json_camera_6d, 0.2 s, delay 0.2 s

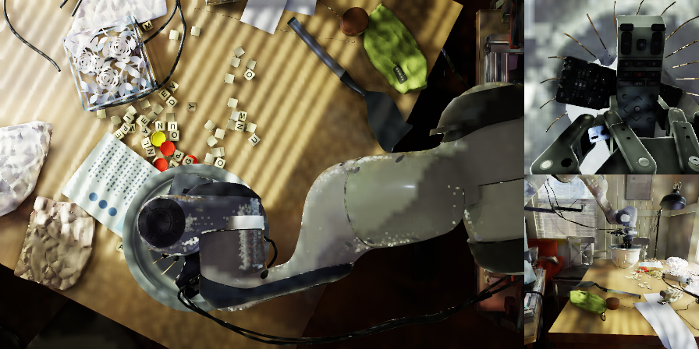R -117 112 1220, 6 13 99, -84 55 -2, 43. Camera 1313, 0 -4 -100
{"arm": {"position": [-0.117, 0.112, 1.220], "rotation": [0.546, 0.825, -0.146, -0.835, 0.550, -0.020], "gripper": 0.043}}

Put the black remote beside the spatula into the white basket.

{"arm": {"position": [-0.117, 0.114, 1.219], "rotation": [0.548, 0.823, -0.147, -0.834, 0.552, -0.022], "gripper": 0.003}}
